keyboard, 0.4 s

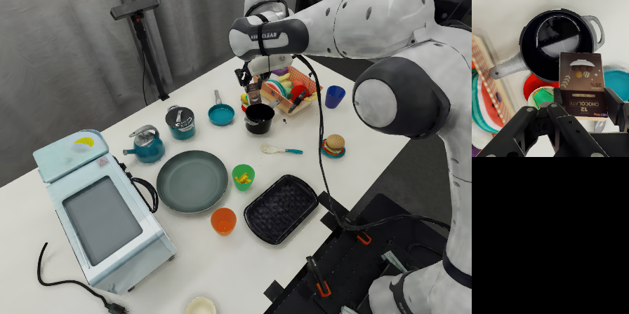R 63 607 729, -1 100 5, -93 1 -38, 48. Camera 798, 0 82 57, 100 0 0

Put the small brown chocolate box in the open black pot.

> d17 f22 s4 x39
